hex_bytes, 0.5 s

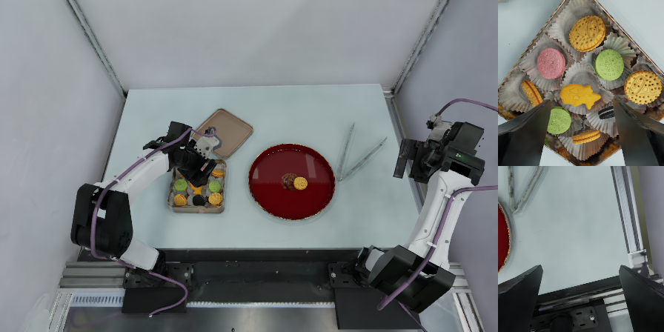R 427 738 397, 15 82 55, 96 0 -27, 85. L -195 873 485, 35 88 33, 67 1 -75, 69. Camera 967, -3 86 51, 100 3 0

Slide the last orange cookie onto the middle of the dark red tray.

800800800800800800000A5BA519637E07C68074D9
